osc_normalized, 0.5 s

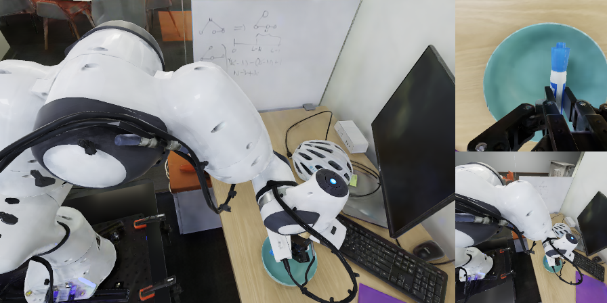R 557 -135 105, -2 1 -100, 15 99 1, 16. Camera 249 -344 839, 25 63 -73, 95 -31 6

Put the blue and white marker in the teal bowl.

[0.001, -0.012, -0.308, 0.003, -0.005, -0.003, 0.99]
